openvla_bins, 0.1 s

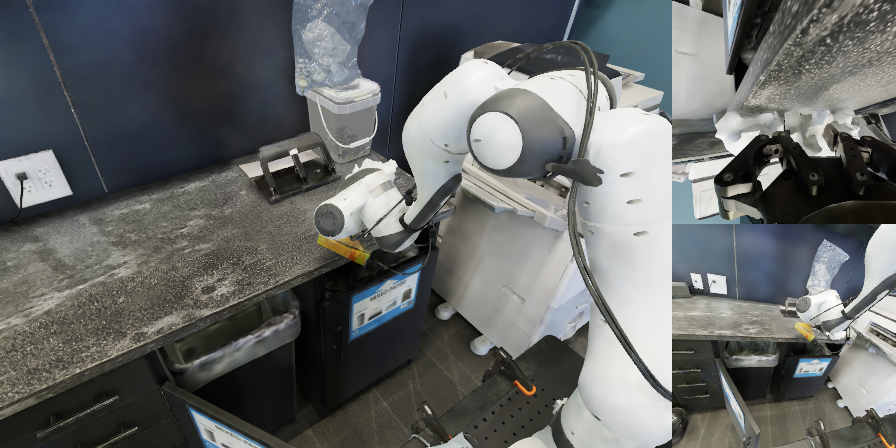R 90 -31 1138, 30 -6 95, -88 -40 25, 46. Camera 737, 1 -78 -62

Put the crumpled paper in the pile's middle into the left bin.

128 128 128 128 128 128 20
